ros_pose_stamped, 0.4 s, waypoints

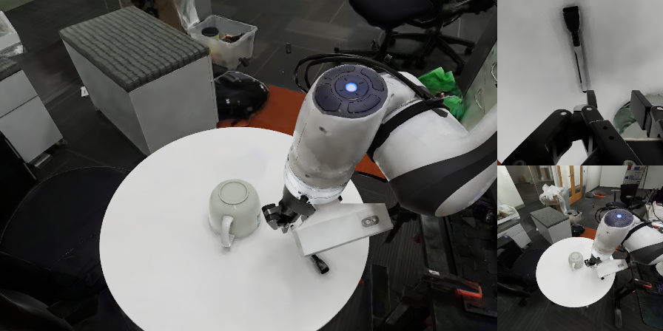R 468 71 97, 9 -18 -98, 85 52 -1, 40. Camera 468 417 610, 17 -67 -72, -97 -23 -2
pose: {position: {x: 0.4675, y: 0.0705, z: 0.0971}, orientation: {x: 0.487, y: 0.868, z: -0.054, w: 0.084}}
gripper: {position: 0.0397}

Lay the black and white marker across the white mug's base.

pose: {position: {x: 0.4339, y: 0.0591, z: 0.0690}, orientation: {x: 0.437, y: 0.899, z: 0.001, w: -0.002}}
gripper: {position: 0.0396}
